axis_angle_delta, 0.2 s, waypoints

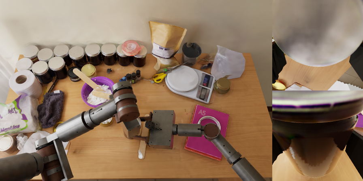R 368 -4 85, 16 94 -31, 99 -17 -1, 71. L 360 44 137, 0 1 -100, -88 -47 0, 69. Camera 36 5 989, 49 0 -87, -1 -100 0

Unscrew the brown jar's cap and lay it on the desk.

right gripper: 3.0
left position: -0.1 -0.1 1.7; rotation: -0.66 0.53 0.53 0.5; gripper: 2.9
